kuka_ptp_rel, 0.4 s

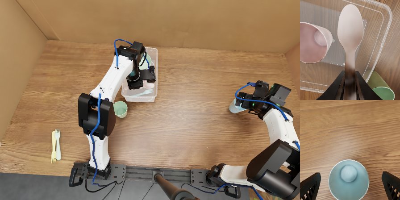R joints -29 91 59 -25 -11 -15, 368 -415 127, 58 -10 -81, -17 -99 0, 90. L joints -16 120 108 -77 5 58, 395 126 140, 1 -10 -100, -96 -27 2, 15. Camera 29 50 862, 38 1 -92, 6 -100 1

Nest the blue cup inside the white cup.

R: PTP_REL {A1 0.15, A2 2.31, A3 -2.84, A4 6.06, A5 0.12, A6 0.01}
R: GRIP(90.1)
L: PTP_REL {A1 -0.17, A2 4.81, A3 -2.20, A4 4.13, A5 -0.18, A6 -0.95}
L: GRIP(0.0)
